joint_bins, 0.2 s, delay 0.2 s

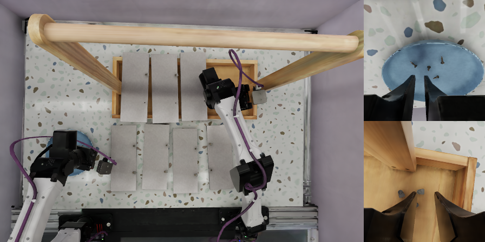R joints 16 144 126 -87 52 105, 451 -287 54, 6 -80 -60, -99 -12 6, 26. L joints -4 92 57 -52 2 101, 282 313 46, 3 -4 -100, -97 26 -4, 15. Camera 378 -20 900, 1 -6 -100, -2 -100 5

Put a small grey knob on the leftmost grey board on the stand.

128 127 126 129 128 128 77 128 128 127 129 128 128 42
